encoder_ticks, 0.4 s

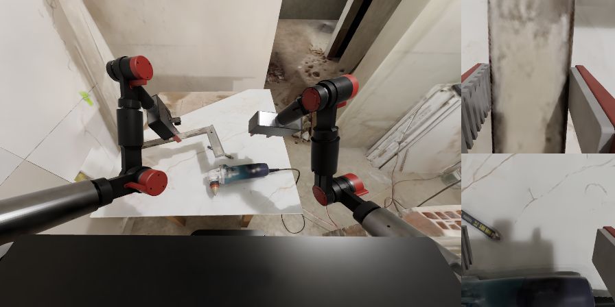R joints 149 -102 -104 -90 9 120 25, 516 -118 189, 45 18 -87, 4 -98 -18, 60. L joints -135 -118 90 -86 9 125 57, 541 219 144, 8 -24 -97, -94 -34 0, 37. Torso joints 628. Base. Head 0 56. Camera 110 -2 643, 57 0 -82, 1 -100 1
3742,892,866,1025,2148,3411,2332,60,516,708,3072,1064,2154,3468,2699,37,628,0,0,2048,2048,2684

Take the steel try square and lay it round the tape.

3707,1062,1034,888,2197,3503,2332,60,516,708,3072,1064,2154,3468,2699,0,628,0,0,2047,2048,2684
